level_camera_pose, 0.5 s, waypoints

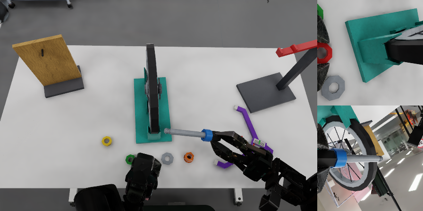R 186 686 219, -84 -7 54, 31 -88 36, 28. L -12 846 189, 16 71 69, 97 2 -25, 33. Camera 861, 2 90 42, 100 -3 0
R547672305416493554531412536028 L497712297516571569597502475033

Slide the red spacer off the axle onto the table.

R547672305416493554531412536000 L497711297517571569597501475048
